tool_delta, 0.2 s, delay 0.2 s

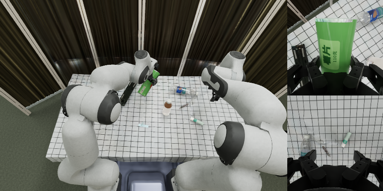R 435 838 560, 0 100 0, -8 0 -100, 85. L 58 919 718, 18 96 19, 80 -3 -60, 65. Camera 1114, 2 84 55, 100 -2 0

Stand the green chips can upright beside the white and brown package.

R500500500500500500501 L463523470488535535460
